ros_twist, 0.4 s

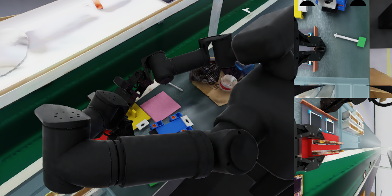R 463 258 43, 1 83 -55, 100 -1 0, 54. L 294 292 20, 1 0 -100, 1 100 0, 9. Camera -56 497 862, 47 -44 -77, -69 -73 0

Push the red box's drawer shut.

right_twist: {linear: {x: 0.000, y: -0.001, z: 0.000}, angular: {x: 0.00, y: 0.00, z: 0.00}}
right_gripper: {position: 0.040}
left_twist: {linear: {x: 0.096, y: -0.001, z: 0.000}, angular: {x: 0.00, y: 0.00, z: 0.00}}
left_gripper: {position: 0.000}
